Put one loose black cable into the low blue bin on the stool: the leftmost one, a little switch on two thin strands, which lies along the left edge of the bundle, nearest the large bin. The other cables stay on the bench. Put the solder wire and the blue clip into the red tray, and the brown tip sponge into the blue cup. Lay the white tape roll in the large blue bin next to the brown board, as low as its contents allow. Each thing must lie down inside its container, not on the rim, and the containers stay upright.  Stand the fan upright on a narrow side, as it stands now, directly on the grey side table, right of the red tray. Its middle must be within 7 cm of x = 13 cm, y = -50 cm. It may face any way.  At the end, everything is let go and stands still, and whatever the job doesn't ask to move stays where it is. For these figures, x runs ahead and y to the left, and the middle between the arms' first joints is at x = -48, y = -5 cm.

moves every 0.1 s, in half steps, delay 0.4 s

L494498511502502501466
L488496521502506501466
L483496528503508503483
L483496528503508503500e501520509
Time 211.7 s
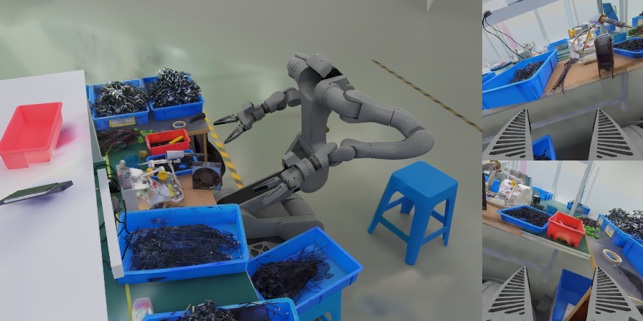C534 R476771706412538471458468585119e636729737 L522771581414537466477530593119e671705583

L481492527503506503500e502524511
L483492522501506503500
L483492523501506503500
L485494524502506501500
L483492523502506501500
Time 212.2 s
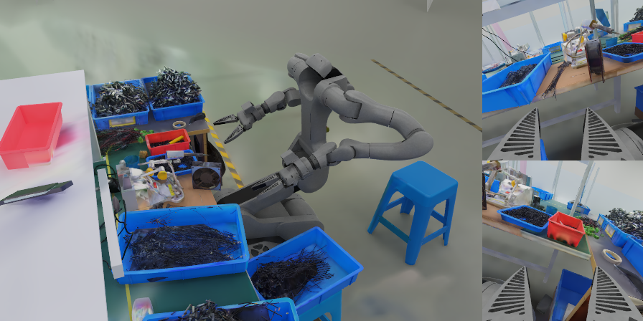C534 R476771706412538471458468585119e636729737 L519770586411537472481527594084e670707582

L482494525503508503500e496516500
L483494530503508503500e495516502
L483492523503506503500
L483492523501506503500
L483494528502508501500
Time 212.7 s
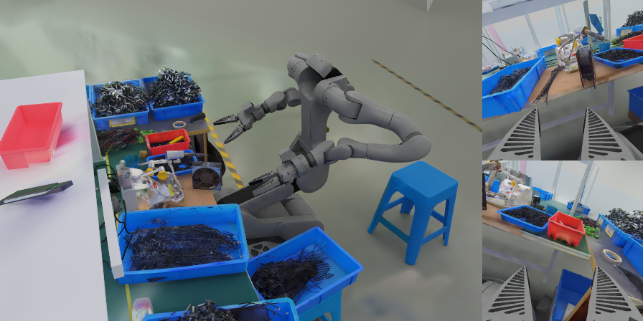C534 R476771706412538471458468585119e636729737 L515768592410536477486525596084e668711582

L483494528504508501500
L484494526503506503500
L484494526501506503500
L483492523501506503500
L483492523502508501500
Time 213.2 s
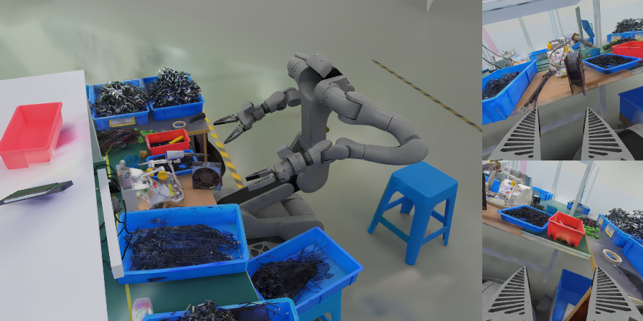C534 R476771706412538471458468585119e636729737 L511767598408535483491523597084e666714581

L483494528502508501500
L484492526501506503500
L483492528504506501500
L482492525502508501500e474504478
L485492524501508503500e473500475
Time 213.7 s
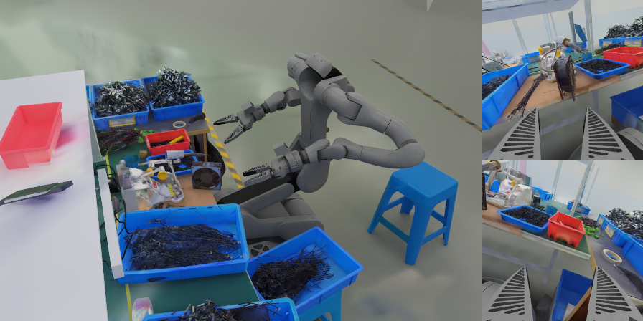C534 R476771706412538471458468585119e636729737 L507766604406534489496520598084e663717578

L485492524501506503500
L484492526502506501500
L483490523502506501500
L482488525502506501500
L484490526502506501500e470506478
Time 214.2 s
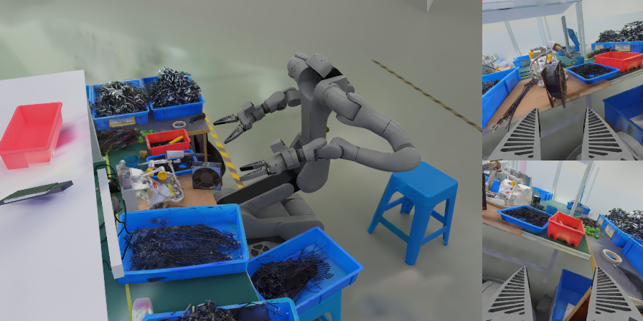C534 R476771706412538471458468585119e636729737 L504764611406532495501518598084e658719574

L482488525500508500500e467502475
L483490528500508500500
L485490524499506502500
L485490522501506503500
L485490522502506501500
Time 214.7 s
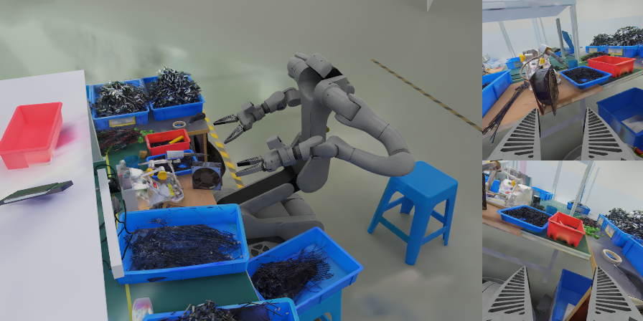C534 R476771706412538471458468585119e636729737 L500762617405532501506516599084e652722571

L485492524501506498500e463506480
L482488525500506500500e460504477
L482484525499508502500
L483486523500508500500
L489492519
